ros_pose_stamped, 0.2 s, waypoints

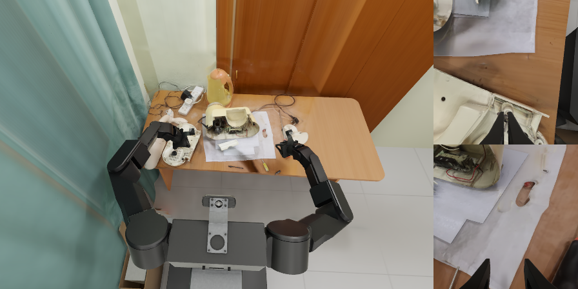R 577 -307 99, 65 46 -60, 50 -86 -12, 29. L 548 181 108, 8 -51 -86, -99 -14 0, 3. Camera -139 -5 1194, 54 3 -84, 4 -100 0
right_pose: {position: {x: 0.5775, y: -0.3071, z: 0.0993}, orientation: {x: -0.871, y: -0.207, z: -0.412, w: 0.169}}
right_gripper: {position: 0.0286}
left_pose: {position: {x: 0.5478, y: 0.1807, z: 0.1077}, orientation: {x: 0.729, y: -0.630, z: 0.203, w: 0.175}}
left_gripper: {position: 0.0031}

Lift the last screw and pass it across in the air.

right_pose: {position: {x: 0.5800, y: -0.3291, z: 0.0973}, orientation: {x: -0.890, y: -0.175, z: -0.398, w: 0.138}}
right_gripper: {position: 0.0303}
left_pose: {position: {x: 0.5519, y: 0.2126, z: 0.1016}, orientation: {x: 0.745, y: -0.621, z: 0.188, w: 0.155}}
left_gripper: {position: 0.0000}
